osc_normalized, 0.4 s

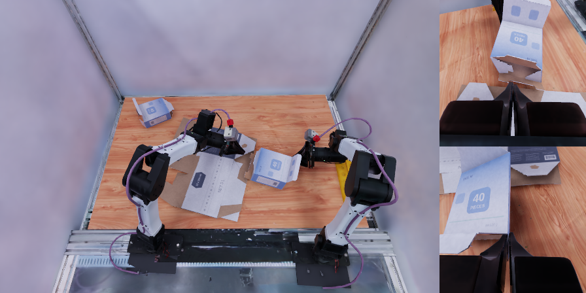R 348 -220 85, 17 94 -29, 97 -22 -14, 2. L 343 -11 141, -10 -96 -24, -99 13 -8, 0. Camera -146 34 953, 53 5 -85, 6 -100 -2

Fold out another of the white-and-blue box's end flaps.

[-0.003, -0.041, -0.122, -0.041, 0.031, 0.011, 1.00, -0.010, -0.069, -0.180, 0.013, 0.052, 0.039, 1.00]
